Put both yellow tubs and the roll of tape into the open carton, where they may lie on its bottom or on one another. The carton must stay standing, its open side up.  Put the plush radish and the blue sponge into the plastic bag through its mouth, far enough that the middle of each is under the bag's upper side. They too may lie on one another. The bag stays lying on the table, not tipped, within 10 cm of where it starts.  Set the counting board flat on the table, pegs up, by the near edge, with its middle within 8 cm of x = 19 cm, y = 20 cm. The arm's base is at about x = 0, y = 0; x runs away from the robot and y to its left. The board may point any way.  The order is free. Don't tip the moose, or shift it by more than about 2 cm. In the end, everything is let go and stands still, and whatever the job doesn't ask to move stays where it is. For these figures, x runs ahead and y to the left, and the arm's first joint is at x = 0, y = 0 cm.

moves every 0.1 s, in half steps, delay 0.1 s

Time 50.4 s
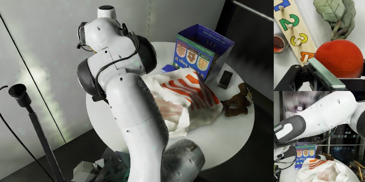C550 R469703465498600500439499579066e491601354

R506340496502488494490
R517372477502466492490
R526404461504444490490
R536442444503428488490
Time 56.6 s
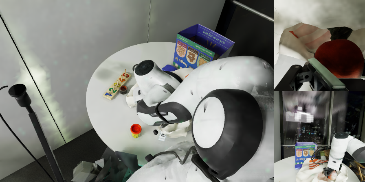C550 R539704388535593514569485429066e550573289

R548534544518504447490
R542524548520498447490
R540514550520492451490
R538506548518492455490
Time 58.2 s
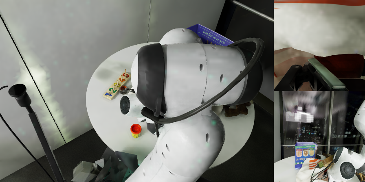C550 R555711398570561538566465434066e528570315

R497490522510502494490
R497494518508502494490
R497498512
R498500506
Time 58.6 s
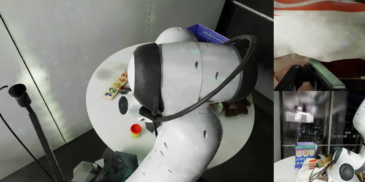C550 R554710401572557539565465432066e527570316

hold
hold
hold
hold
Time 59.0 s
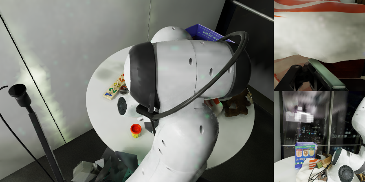C550 R554710401572556540564465432066e526571318

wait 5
R500498496498500502518
R500498496498500502518
R500498496498500502518
R500498496498500502513
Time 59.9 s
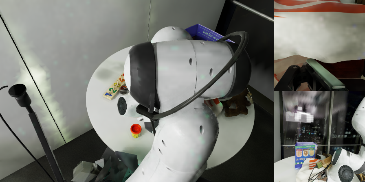C550 R554710401572556540564465432075e526571318

R502500496
R502500494
R502502494
R502502494
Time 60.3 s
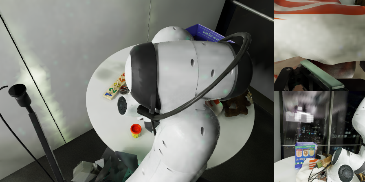C550 R554710401572557540564466432084e526571317

R500504494
R500504496
hold
hold
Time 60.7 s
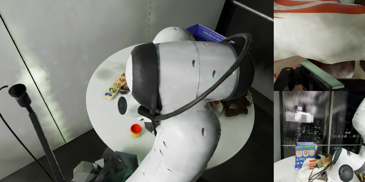C550 R554710401572557539564465432084e526570317

R484492491
R469482481500500506500
R444464466500500508500
R424448455502498510500
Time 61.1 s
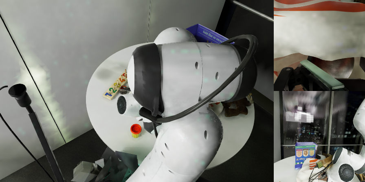C550 R552710399571559538565465432084e528570314

R412422448501502518500
R409402444499504526500
R405392440496512540487
R401388434492518550487
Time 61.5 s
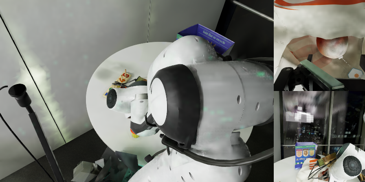C550 R539701392565568534566472431083e538570299

R391416427487524559489
R380446419483528563500
R374474416479530563500
R372492418473534561500
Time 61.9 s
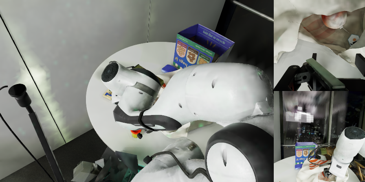C550 R520690382542588521564488424071e555576282

R395498431474530549500
R416500448476526537500
R453496472485518521500
R480494491490512506500
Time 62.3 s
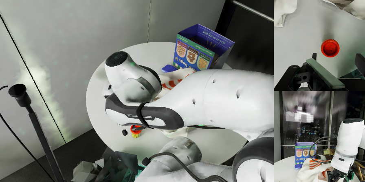C550 R502691370515599504555495417071e563580280

R496494502496508500500
R500494506498508496500
R502494506498506496500
R502494508498506494500
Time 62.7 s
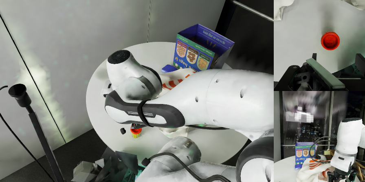C550 R501690370513599502554495416071e565581281

R504496506498506494500
R504498504498506494500
R504502502500504494500
R504504502
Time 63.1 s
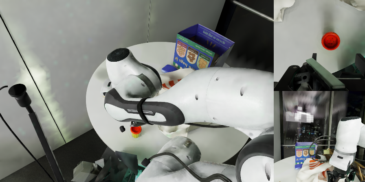C550 R501689370513599502553494415071e564580281

R504502502
hold
hold
hold
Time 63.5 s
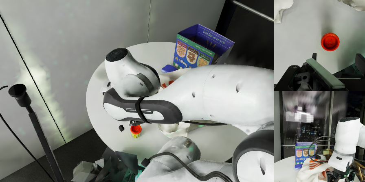C550 R502690370515599501552493415071e563579283

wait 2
R506528502
R510558504
R512578503
R512590503
R512588501
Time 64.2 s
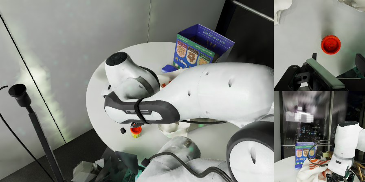C550 R503695371516599501552492415071e561578285

R512578503
R510566504
R508554504
R506546502
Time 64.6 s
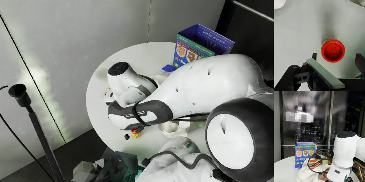C550 R504706371517598501552491415071e554574291

R504540500
R504536500
R504534498502500506500
R504532498502500506500
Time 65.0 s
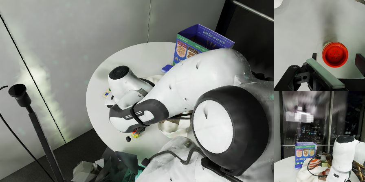C550 R505710372518598500552491415071e551572295

R504532498502500506500
R504526498502500506500e499500512
R502520498502500506500e504500508
R498514496504500506500
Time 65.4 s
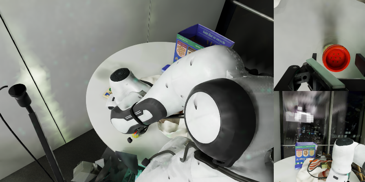C550 R506712372518598500552491415071e549572297

R494512496504500506500
R492510494504500506500
R492510494502500508500
R494510492502500506500
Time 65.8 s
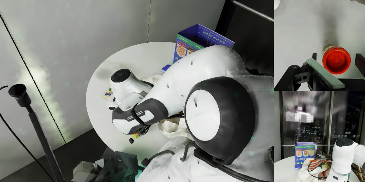C550 R506713372518598501552492415071e549572297

R496506494
R498502496
hold
hold
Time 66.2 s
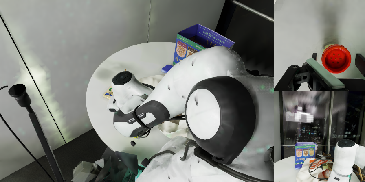C550 R505714371516599502552493415071e549572297

hold
hold
hold
hold
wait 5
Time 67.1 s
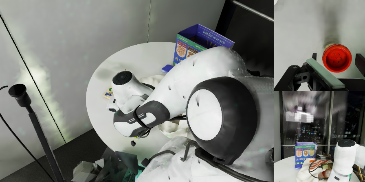C550 R505714371515599502552494415071e550572297

hold
R502500498498500500460
R502500498498500500460
R500500498498498500460
R500500498498498500460
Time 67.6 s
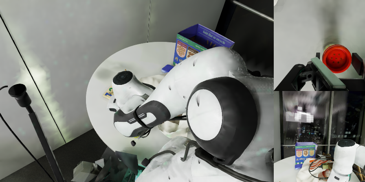C550 R505714371515599502551494414055e550572297

R500500498498498500460
R500500498498498500460
R500500498498498500460
hold
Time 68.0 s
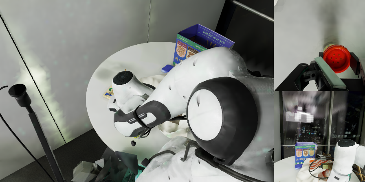C550 R505714371515599502551494414050e550572297

hold
hold
hold
R502474502
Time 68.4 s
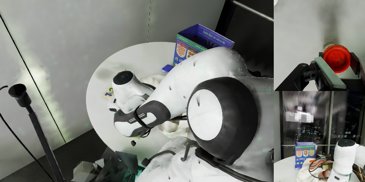C550 R505714371515599502552494415050e550572296

R504448504
R515408527502498500490
R522376549506494502490
R541368576508492504490
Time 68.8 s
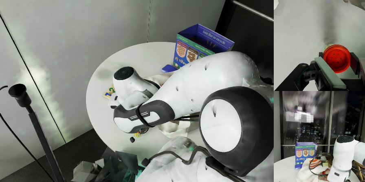C550 R508708372516599500553491416050e555574292

R558374593508490504490
R573394609506488504490
R581414616506488504490
R586426624504488502490
